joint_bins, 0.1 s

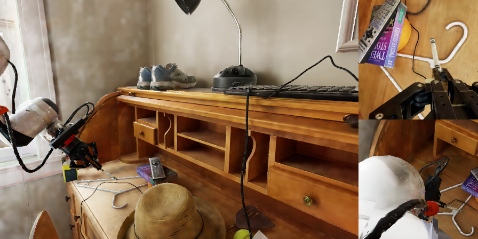R joints 5 27 12 -117 -80 135 -1, 639 73 126, 48 -53 -70, -83 -2 -56, 5. Camera 240 -654 469, 77 61 -20, 62 -79 -1

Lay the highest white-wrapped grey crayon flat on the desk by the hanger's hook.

129 133 126 131 124 125 117 1
